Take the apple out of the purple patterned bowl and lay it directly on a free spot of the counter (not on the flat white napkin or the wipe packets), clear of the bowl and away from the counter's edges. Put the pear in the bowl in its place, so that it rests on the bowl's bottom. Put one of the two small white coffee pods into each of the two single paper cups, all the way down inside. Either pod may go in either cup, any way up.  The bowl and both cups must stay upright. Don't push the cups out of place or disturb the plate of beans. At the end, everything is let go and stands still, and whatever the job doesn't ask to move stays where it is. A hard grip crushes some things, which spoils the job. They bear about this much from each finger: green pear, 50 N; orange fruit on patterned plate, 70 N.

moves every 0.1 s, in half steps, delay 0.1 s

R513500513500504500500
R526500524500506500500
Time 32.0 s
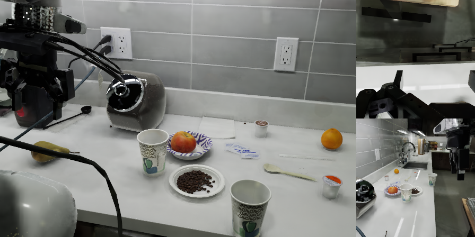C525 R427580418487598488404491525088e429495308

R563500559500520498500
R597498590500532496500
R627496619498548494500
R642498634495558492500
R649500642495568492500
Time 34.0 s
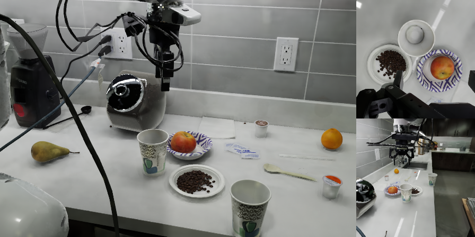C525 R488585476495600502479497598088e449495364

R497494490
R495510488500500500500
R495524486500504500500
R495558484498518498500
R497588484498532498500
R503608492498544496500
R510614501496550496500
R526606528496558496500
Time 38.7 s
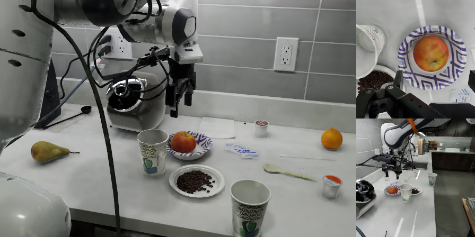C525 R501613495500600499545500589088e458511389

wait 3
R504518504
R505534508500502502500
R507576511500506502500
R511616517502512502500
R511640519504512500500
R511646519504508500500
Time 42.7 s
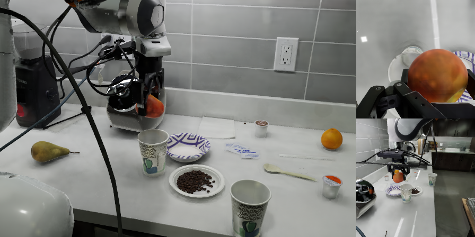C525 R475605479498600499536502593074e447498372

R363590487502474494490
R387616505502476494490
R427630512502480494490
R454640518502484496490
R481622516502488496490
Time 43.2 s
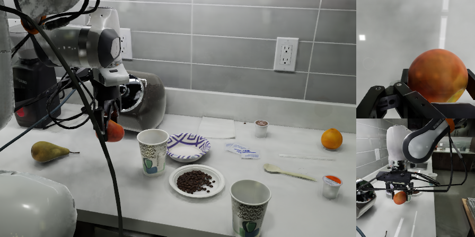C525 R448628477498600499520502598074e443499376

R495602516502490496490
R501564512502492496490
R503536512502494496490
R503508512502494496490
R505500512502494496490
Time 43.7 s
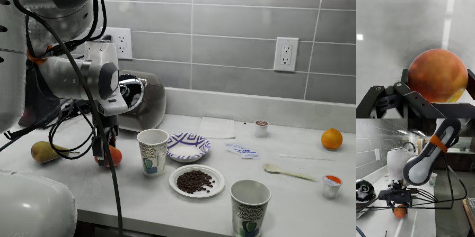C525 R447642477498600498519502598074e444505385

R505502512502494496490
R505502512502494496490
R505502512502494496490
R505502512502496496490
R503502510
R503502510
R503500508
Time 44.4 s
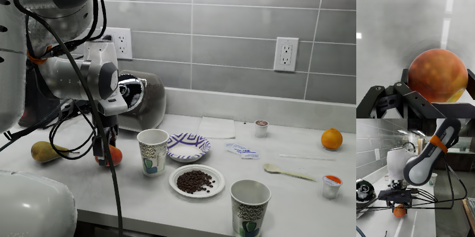C525 R448642478499600499517501599074e444505385

R501502508
R502502504
R500502502
hold
hold
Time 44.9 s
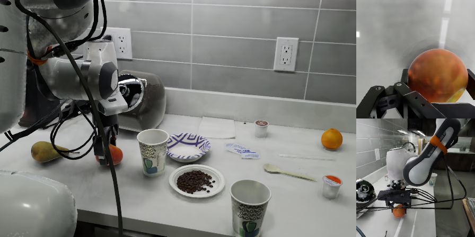C525 R448642479499600500516500599074e444505385

R500504500
R500508500
R500508500500500500515
R500508500500500500515
R500508500500500500515
R500506498500500500508
hold
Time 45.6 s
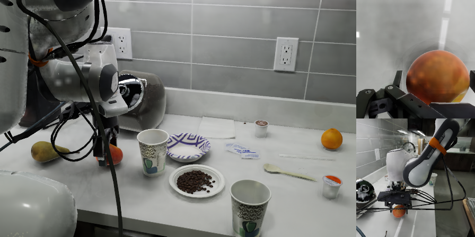C525 R448645479499600500516500599089e444506386

R500490498
R500488498
R500490496
R500492494
R499492492
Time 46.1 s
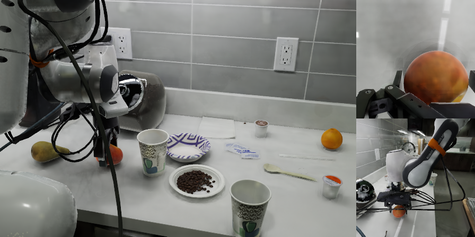C525 R448644480499600500516500599089e444506387

R499494492
R499476492
R499460490
R497420488
R493386487
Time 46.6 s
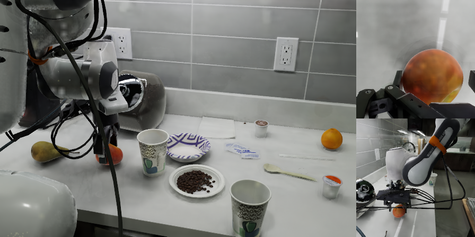C525 R448640480500600501516499599089e443504383

R453374490498492500500
R412376493498484502500
R360408497498470502500
R326438498498460504500
R313470501496456504500
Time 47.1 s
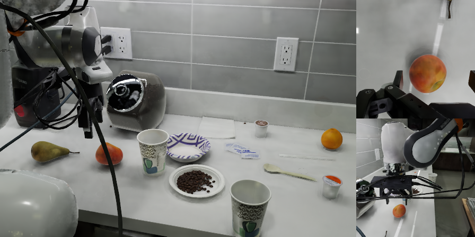C525 R436620480501600501507499600089e439498374

R317488503496454502500
R347500508496460502500
R372506514496468502500
R414512517496478502500
R442514517496484502500
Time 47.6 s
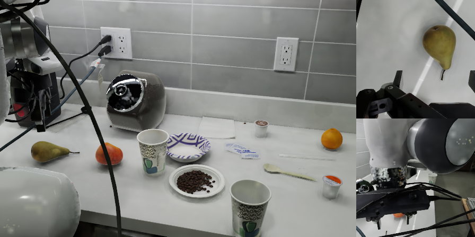C525 R402615479500600502482498598089e432498373

R470514518496490502500
R485512515496494502500
R493510513496496502500
R493508509496496502500
R493508509496496502500
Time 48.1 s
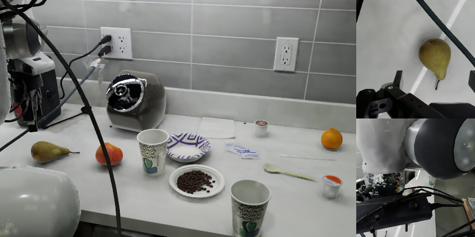C525 R399616480500600502480498598089e431499376

R493508509496496502500
R493508509
R495508508
R500504504
hold
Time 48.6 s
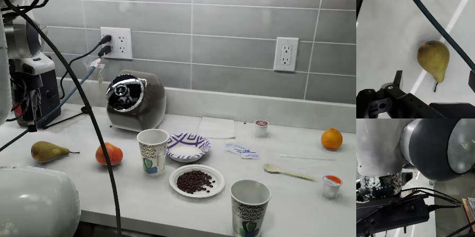C525 R398617481500600500479500598089e431500377

hold
R502496498
R500498496
R498498496
R498498496
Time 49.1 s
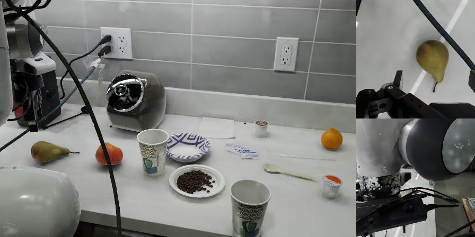C525 R398617481500600500478500598089e431500378

R500498496
R500498496
R502498496
R502498496
R502498496
R502498496
R500498496
R500498496
R500500496
R500500496
R500502496
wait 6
R514502497501502512494
R531504490502502524494
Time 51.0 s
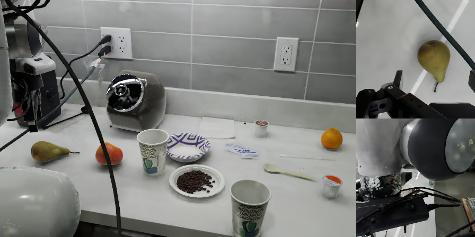C525 R398617480499600499479500598087e432500377

R551524494508504555500
R562540497510504575500
R556538501511504563500
R531560513514504569500
R492576523516506582500
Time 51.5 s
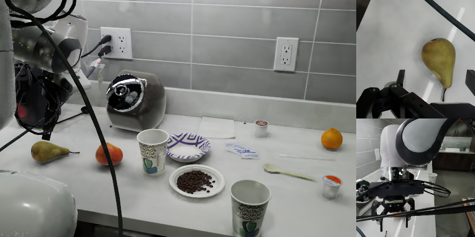C525 R407622478464593502485492598082e439499377

R451592530513504565500
R441604533509502543500
R437588531506498523500
R435564537505498510500
R449540538505498506500
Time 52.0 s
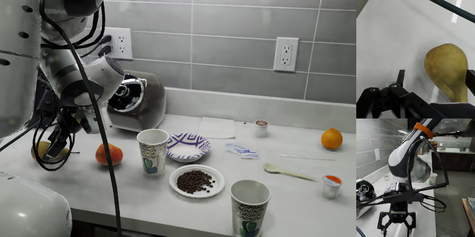C525 R401636479436576507491483598083e447506386

R463534531
R474534522
R481534516
R485532513500500500460
R485530509500500500460
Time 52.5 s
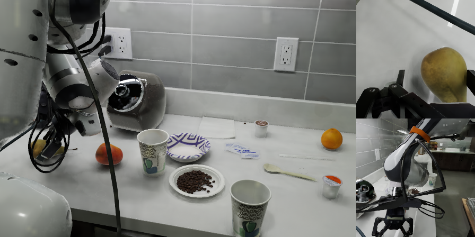C525 R397637482434575509492481598081e447509389

R486532505498500500460
R486538497498498500460
R489542491496498500460
R489542491496498500460
R489542491496498500460
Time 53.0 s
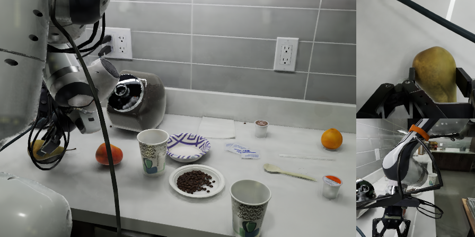C525 R397636484434575511493480598058e447509389

R489542491
R489542491
R489542491
R489542491
R499530488
R509520483
R538486473496496498490
R569454463496496496490
R608422457495494490490
R634394457497494484460
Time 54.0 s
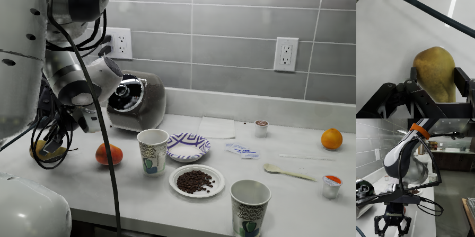C525 R403633482435575509491480598047e447506385

R648386460496492476460
R650388460494492471461
R500500500500500500468
R500500500500500500478
R478526500498498502488
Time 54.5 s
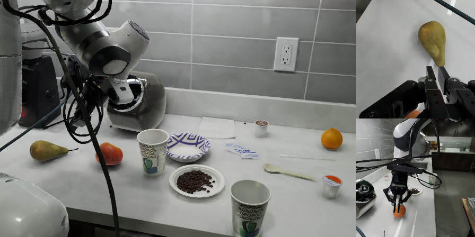C525 R422616479441580509487480597007e447498374

R500522504
R507512511
R509510511
R509510511
R509510511
R507510511
R505510508
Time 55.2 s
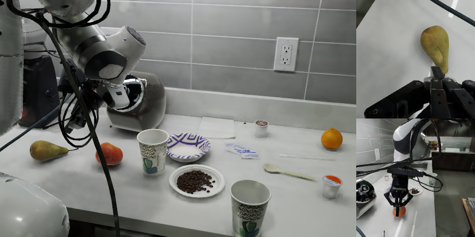C525 R420619478440580508487480597000e447499375

R503506508
R501502508
R500500506
R498498504
hold
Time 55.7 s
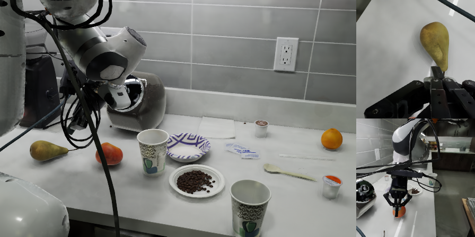C525 R421620479441580508487480597000e448500376

hold
hold
hold
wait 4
R490506505496500504540
R479512514494500505540
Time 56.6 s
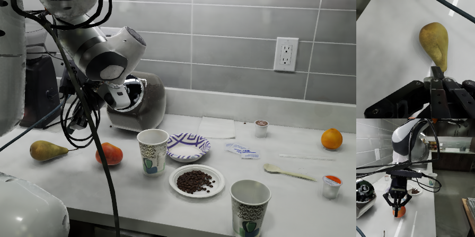C525 R421620479441580508486480597002e448500377

R462522523485500513540
R449530530478500518540
R443538532472500522540
R443544532470498524540
R444548528470498524540
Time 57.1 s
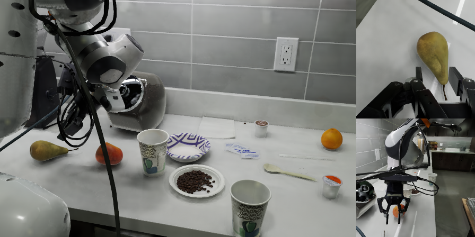C525 R413623482435576501486487598046e449505383

R444548524472500524531
R442548517478500518521
R441546511483502513512
R437542507489502507500
R436536503494504505500
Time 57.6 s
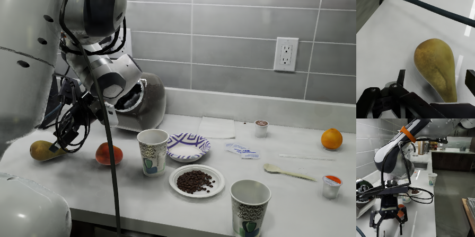C525 R403635483427568489484499599082e452515395

R441532505496504504500
R447528508498506504500
R457522509498508504500
R465518511498510504500
R475508512498510504500
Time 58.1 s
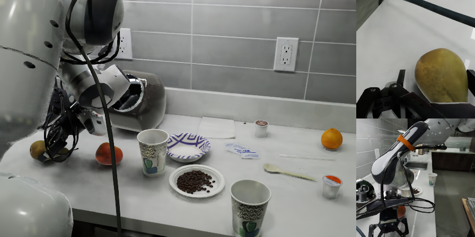C525 R395641482428568487482500598082e450519399

R483502513498508504500
R487496513500508504500
R489494513500508504500
R489494513500508504500
R489494513500508504500
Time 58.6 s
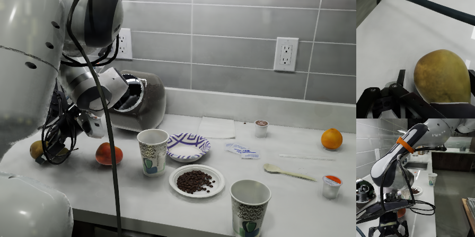C525 R394642482427568487483500598082e450520399

R489496509498506502500
R494498505
R498500504
hold
hold
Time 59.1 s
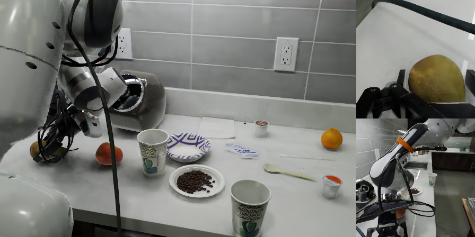C525 R393641483426567489485500599082e450520400

hold
hold
hold
hold
hold
R500498498500500500460
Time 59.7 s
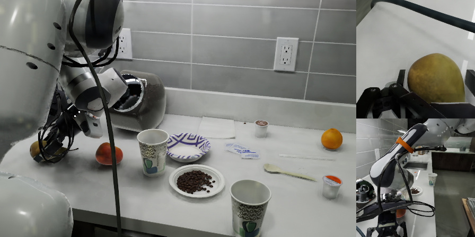C525 R393642484426567489486500599082e450520400

R500498498500500500460
R500498498500500500460
R500500498500500500460
R500500498500500500460
R500500498500500500460
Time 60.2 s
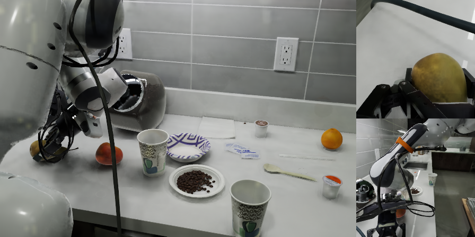C525 R393641484426567489486500599065e450520400

R500500498500500500460
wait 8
R508494495
R515486493
R537468487
R558450481
R587422471502496494490
R612400461503494488490
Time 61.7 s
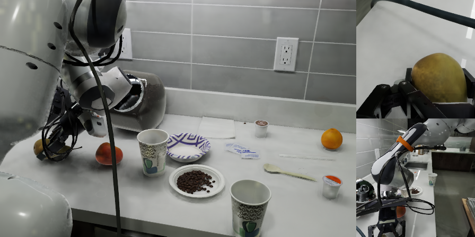C525 R397639484426566491488500599065e451518398

R630392454506490478490
R640388451506488472490
R644396451507488466490
R646404454505488464490
R648414460505488462490
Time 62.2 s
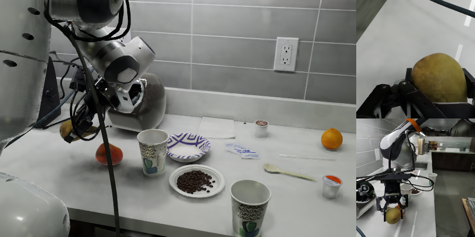C525 R424621481436577492484497599065e453507386

R651422468505490460490
R654434476505490458490
R658440485505488458490
R661448499505488458490
R662452511505488458490
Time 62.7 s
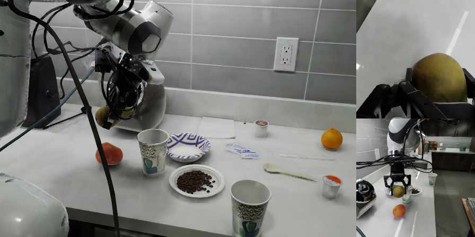C525 R450611478456589494478496598065e452501377

R665462523505488460490
R666468531505488460490
R667480544507488462490
R666494555507486462490
R661522567507486466490
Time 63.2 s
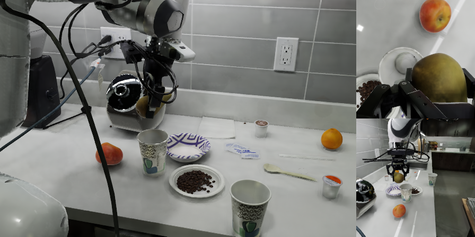C525 R480605481479598496474498597065e454502377

R657544575507486468490
R627568568504486472490
R598584558504486476490
R563572543501488482490
R538554531501488486490
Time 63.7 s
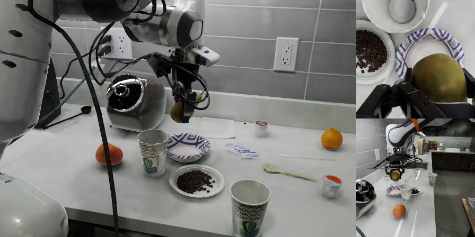C525 R502616489494600499471499596065e460509385

R524524524501490490490
R519502518501490492490
R515490515501490492490
R515486513501490492490
R515488513501490492490
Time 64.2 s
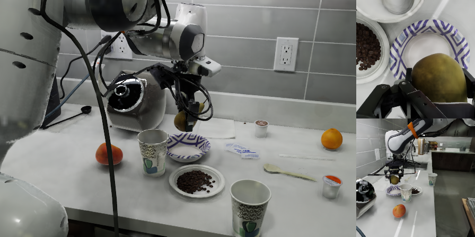C525 R504622492496600500470499595065e461513389

R513490511501490492490
R511492509500492494490
R507496507500496496490
R506500502
R504502500
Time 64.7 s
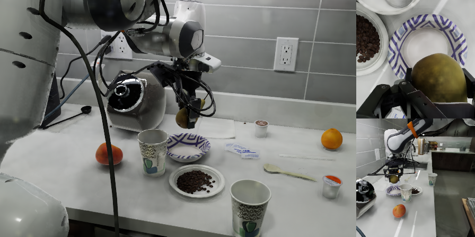C525 R506620493499600500467500594065e461513389

R502504500
hold
hold
hold
hold
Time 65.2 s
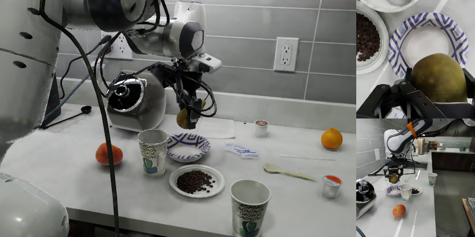C525 R506621493500600500466500594065e461514390

hold
R500514500
R500530500
R502560500
R502584498
R502592496
R500592494
R500570494
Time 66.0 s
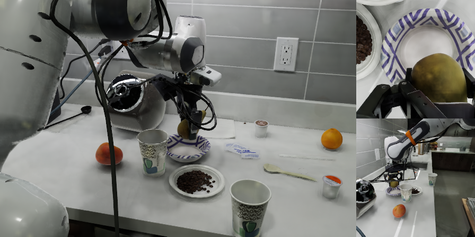C525 R507632494500600500467500594065e463517393

R498548494
R500526498
R502516502
R505506508
R509504515
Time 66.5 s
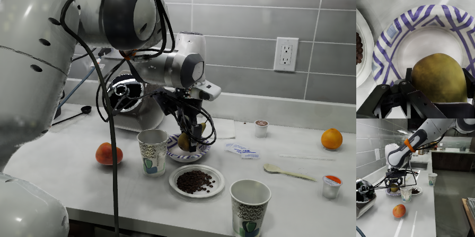C525 R507641494500600500467500594065e464522396

R511502519
R510502521
R511502519
R509502517
R505502508
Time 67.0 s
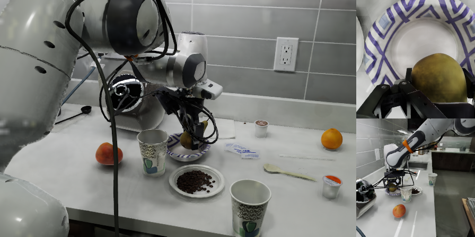C525 R509641498501600502467498594065e465524398

R502502502496498504490
R498500498494498504490
R496500494494500504490
R496498494
R497498492
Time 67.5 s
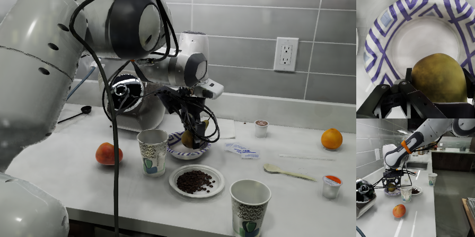C525 R510641500501600501466499594065e465526399

R496498494
R498500496
hold
hold
hold
